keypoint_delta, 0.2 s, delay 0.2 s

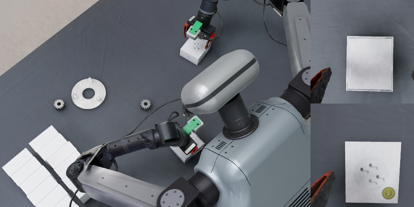R 164 1299 894, -19 94 -28, -82 1 58, 91. L 110 1285 469, 33 90 27, 64 -1 -77, 91. Camera 1390, 0 90 43, 100 0 0

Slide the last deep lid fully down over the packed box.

R500500500504500498496500503 L497499498503498497495501502
